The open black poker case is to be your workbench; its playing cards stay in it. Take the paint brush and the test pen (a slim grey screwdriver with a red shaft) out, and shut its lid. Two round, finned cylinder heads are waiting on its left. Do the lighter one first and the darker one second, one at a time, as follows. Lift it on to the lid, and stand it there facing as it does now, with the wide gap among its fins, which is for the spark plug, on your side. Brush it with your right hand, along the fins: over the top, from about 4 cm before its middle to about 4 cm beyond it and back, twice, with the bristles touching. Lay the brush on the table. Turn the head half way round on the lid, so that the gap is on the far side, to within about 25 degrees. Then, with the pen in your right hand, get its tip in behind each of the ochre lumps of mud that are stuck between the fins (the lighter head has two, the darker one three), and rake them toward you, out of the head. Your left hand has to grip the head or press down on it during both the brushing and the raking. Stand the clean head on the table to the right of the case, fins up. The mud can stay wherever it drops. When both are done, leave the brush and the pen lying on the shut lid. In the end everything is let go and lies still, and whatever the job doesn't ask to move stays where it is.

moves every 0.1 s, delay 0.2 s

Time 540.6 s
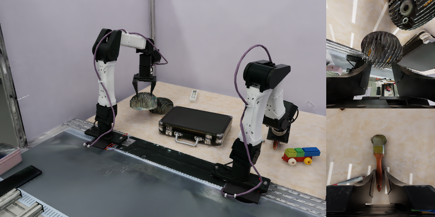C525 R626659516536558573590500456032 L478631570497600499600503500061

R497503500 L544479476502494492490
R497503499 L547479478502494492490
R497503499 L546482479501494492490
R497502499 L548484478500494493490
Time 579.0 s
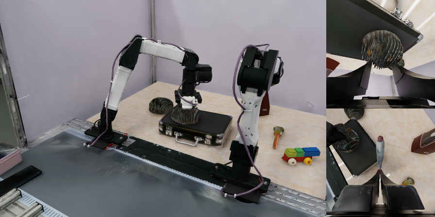C525 R587620534458561568588508547004 L526634543498600501400498499060

R497481501510497499497 L500500498
R497487501507498499497 L500500498
R498495501503498500497 L500500498
R499502500 L500500498
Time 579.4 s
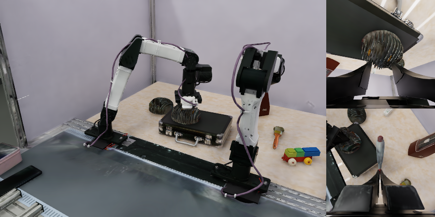C525 R586614535458555572587501550004 L526634543498600501400498499060

R500505500 L500500498
R500505500 L500500498
R501505500497501501497
R501505499
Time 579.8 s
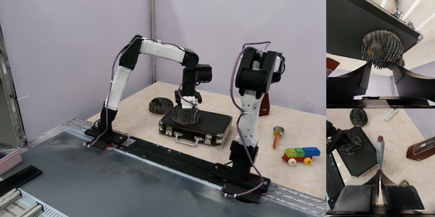C525 R586613535457553573586500551004 L526635543498600500400498499060

R501505499
R500503499
R500502499
hold
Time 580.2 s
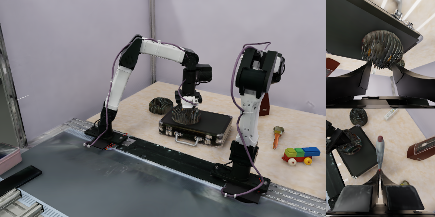C525 R586614535456554572586501551004 L526635543499600500400499499060

hold
hold
L499500500500500500514
L499500500500500500511
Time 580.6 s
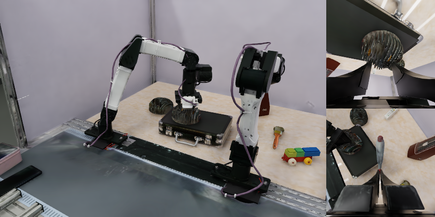C525 R586614535456554572586502551004 L526635543499600500400499499060

L499500500500500500510
L499500504
L499500505
L499500505
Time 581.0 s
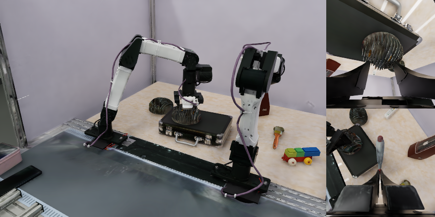C525 R586614535457555572586502551004 L526635542499600498400499500071

L499491505502500497500
L499482505503500494500
L499473505503500492500
L499465505503500489500
L499461505503498487500
L500461505502497487500
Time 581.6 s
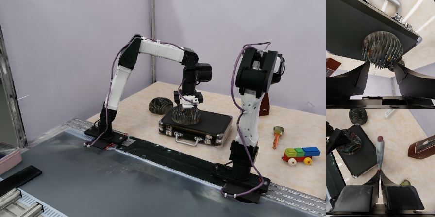C525 R586615535457555572586502550004 L527632542502600498400502500070

L500470506498490489500
L501479507493483492500
L503484508490477493500
L504484510488473492500
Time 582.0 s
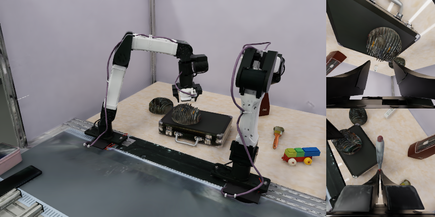C525 R586615535457555572586502550004 L526625541510599496401510496070

L504485510487472493500
L504488508486472494500
L506487507486472493500
L507487507486472493500
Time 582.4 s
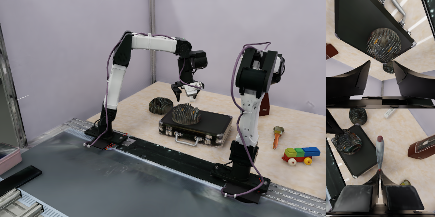C525 R586615535457555572586502550004 L526623542516598487405512471070

L508489507486471493500
L510488508486471492500
L511487509484474493500
L511487509481476495500
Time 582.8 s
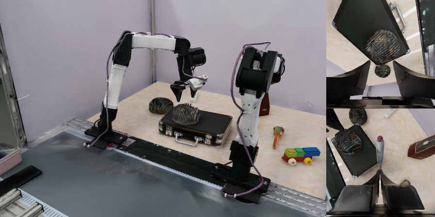C525 R586615535457555572586502550004 L526623543522595479416508447070

L511487509478480497500
L511489509476482499500
R486498497505498502497 L506492505476486501500
R471496493509496503497 L503493502477488502500
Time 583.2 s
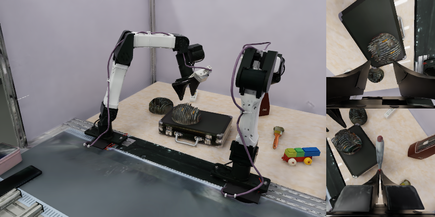C525 R586615535457555572586502550004 L530621546531589467428499430070

R460496489513495505497 L501491501480490502500
R450492486515492507497 L502489501480490501500
R451487488517491509497 L502489502481490501500
R454488491517491509497 L501490503481491502500
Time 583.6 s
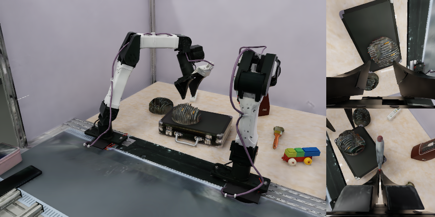C525 R577615531453549574585501553004 L531621547532582453436482425070

R453491490515491510497 L501491503481491502500
R452491489514490511497 L502491503480491502500
R453490489514490511497 L501490503480491502500
R454489489513490511497 L501489503480490502500
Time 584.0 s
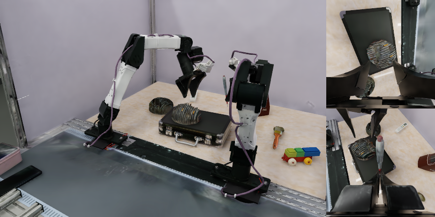C525 R563614528444535575580501560004 L532621548535574443443468424070

R454490489513490511497 L501488503480490502500
R457490489512490511497 L501488502481491502500
R470492492509493508497 L501489502485493501500
R476492494508495507497 L501489502487494500500
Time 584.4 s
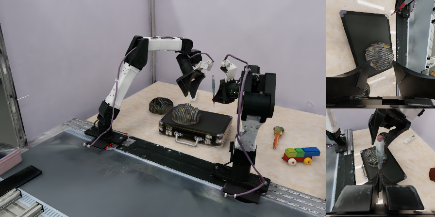C525 R549612525433522571573502568004 L533621550538565433450454427070

R480492494507496506497 L500489502489494500500
R479496493506495506497 L501489503490494500500
R482498493505496505497 L501490504491494500500
R486498495505498504497 L501491504492495500500
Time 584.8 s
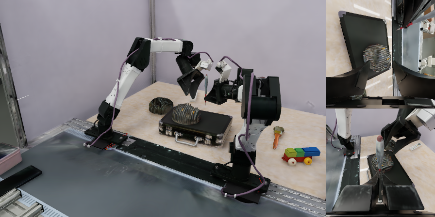C525 R541610523427514567568503573004 L533620549540558429453446430070

R489500495504499503497 L500491504493495500500
R491501496504499503497 L500491504493496500500
R492501496504500503497 L500491504494496500500
R492501496504500502497 L500492505494496500500
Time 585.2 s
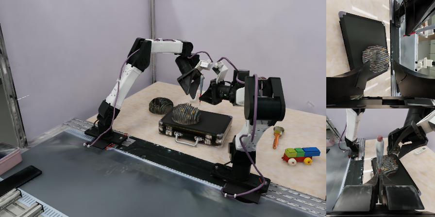C525 R537609522424509564565503576004 L533620550541554427455442432070

R493502496503500502497 L500492505494496500500
R496503498 L500492504495496500500
R499504499 L500492504497497500500
R501505499 L499492504498497500500
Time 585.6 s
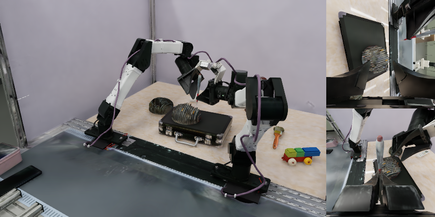C525 R534608521422506562562502578004 L534620550542552425457439433070

R501506499 L499492504498498500500
R501507499 L499493504
R501507499 L499495503
R501506499
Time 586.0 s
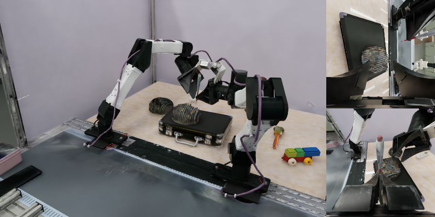C525 R534608521422505562563502578004 L534618551543551426458438433070

R501502499
hold
R500498500
hold
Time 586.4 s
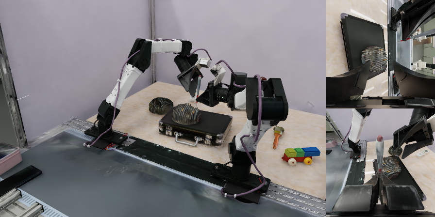C525 R534609521423505564564502577004 L533618551544550425459437434070

hold
hold
hold
R500490507506500500497 L501504500501500499460
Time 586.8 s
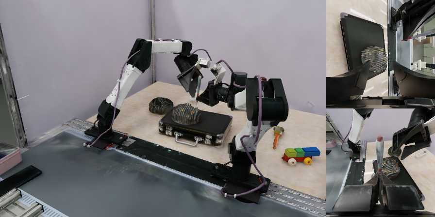C525 R534609521423505564564501577004 L533618551544550425459437434070

R500479516513500500497 L501507501501499499460
R501474523517500499497 L501511502500498499460
R501471527519499499497 L500513502500498500468
R501477527516498499497 L501510503501498499473
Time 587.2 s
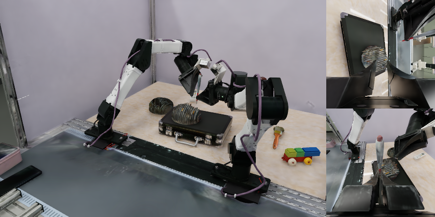C525 R534608523423501564564497577004 L533620551543550425459437434027

R501480526515498498497 L502508504502497498490
R501488525511497498497 L501509504502497498500
R501494523509496497497 L500510505501497498500
R501497523508496497497 L501509505502497497500
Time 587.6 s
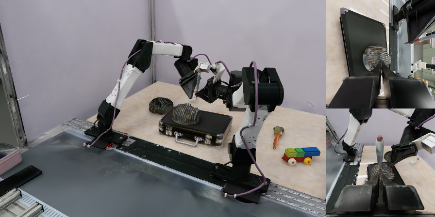C525 R534608530423497563563492577004 L533625551543550425461435434000

R502498524508496497497 L501510505502498497500
R503500522507497497497 L500510503502498497500
R504501520506497497497 L500508503503499497500
R504502515504498498497 L500508503502499497500
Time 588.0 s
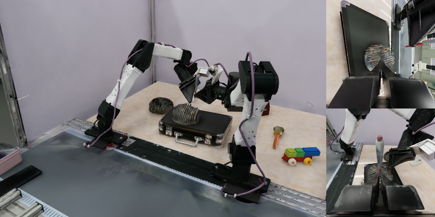C525 R534611536420498560560491579004 L533630552544550425462435434000

R504504511502498498497 L499508505503499497500
R504500509 L498508506504499498500
R504501508501499499497 L497510507505499498500
R504501508500500499497 L497512508507500499500
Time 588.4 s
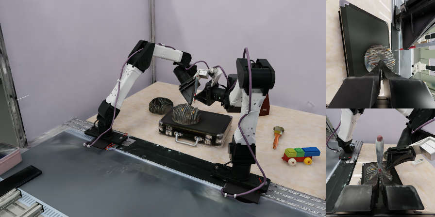C525 R534615538419499559559493580004 L534631550546546424462433437000

R504503509500500499497 L496514509508500499500
R504501508 L496514509508500500500
R504502508499500499497 L496514509509501500500
R504502508 L496514510509501501500
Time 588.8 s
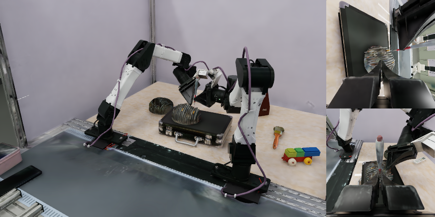C525 R534617538419501559559495581004 L534631550547543423461432438000

R504504508499500499497 L496514510509501501500
R504506509498500499497 L496514510509501501500
R504503508 L496514510509501501500
R504499508 L496514510509501501500
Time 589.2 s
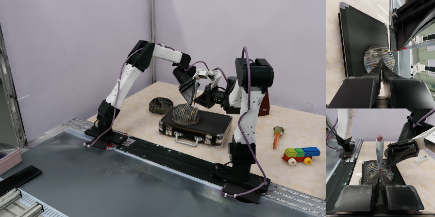C525 R534619539419502559559497581004 L534631550547543423461432438000

R504497507 L496513509509501501500
R504497507 L497513509508501501500
R504497507 L497513508507501502500
R504497507 L497513508507501503500
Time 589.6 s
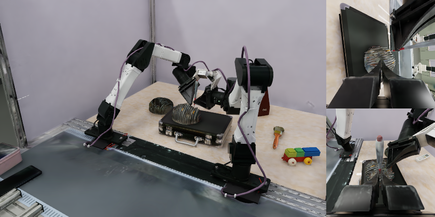C525 R534620539419503559559497581004 L534631550548544424460434437000

R503497506 L497513508507501503500
R502500503 L497513508507501503500
L497513508507501503500
R500502499 L497513508507501503500
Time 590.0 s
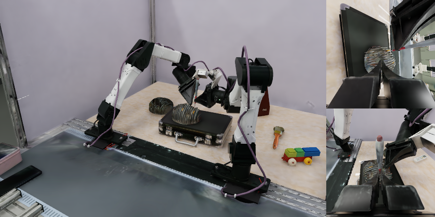C525 R535619541420502560559496580004 L534631550548544424460434437000

L497513508507501503500
L497513508507501503500
L497513508507501503500
L497513508507501503500
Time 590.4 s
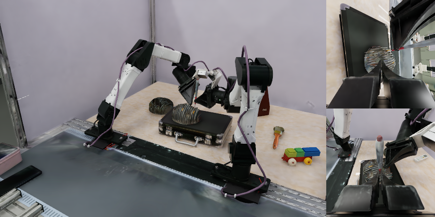C525 R535620540419503559559496581004 L534631550548544424460434437000

R501501500499500500497 L497513508507501503500
R501503500498500500497 L497513508507501503500
R501506500497500500497 L496513508507501503500
R500508501497500500497 L497513508507501503500
R500511501496500500497 L497513508507501503500
R500512502496500501497 L496513508507501503500
R500512502496500501497 L497513508507501503500
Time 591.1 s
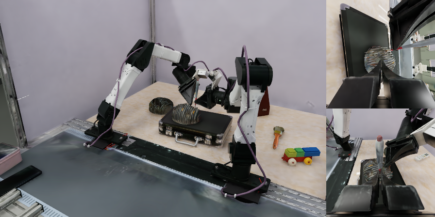C525 R535622540419505559559499581004 L534631550548544424460434437000

R500513502496500501497 L497513508507501503500
R500511501 L497513508507501503500
R499510500498499500497 L497513508507501503500
R498507496500497500497 L496513508507501503500
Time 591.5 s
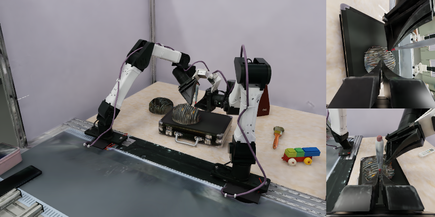C525 R535627541419508559559504581004 L534631550548544424460434437000

R496505491501495500497 L497513508507501503500
R494506487501494500497 L497513508507501503500
R493507484501493500497 L497513508507501503500
R492508481500492500497 L497513508507501503500
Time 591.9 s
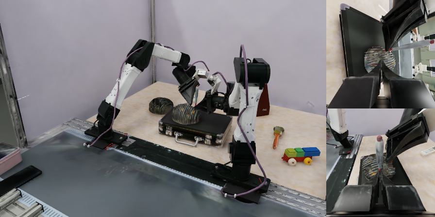C525 R535628540418508557557504582004 L534631550548544424460434437000

R492509478500492500497 L497513508507501503500
R491509476499491500497 L497513508507501503500
R490510472498490501497 L497513508507501503500
R488510469496488502497 L497513508507501503500
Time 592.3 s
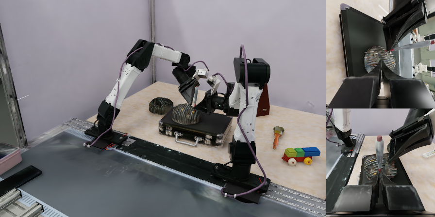C525 R534628539416507554554500584004 L534631550548544424460434437000

R487510466495487502497 L497513508507501503500
R487509465495487502497 L497513508507501503500
R486509462494486502497 L497513508507501503500
R485509461493485502497 L497513508507501503500
